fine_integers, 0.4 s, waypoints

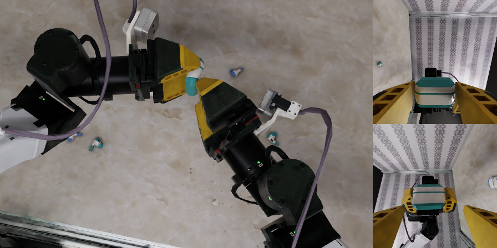R 315 -18 261, 69 72 -4, -4 -2 -100, 93. L 350 4 267, 26 -97 -2, 2 -1 100, 60. Camera 154 -24 769, 23 4 -97, 19 -98 0
31526,-1798,26072,-15203,6213,-5810,9300,35019,399,26742,15763,2154,1909,5954

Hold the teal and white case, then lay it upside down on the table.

32832,-780,27054,-14863,6156,-6077,9300,35019,400,26710,15772,2167,1898,1910
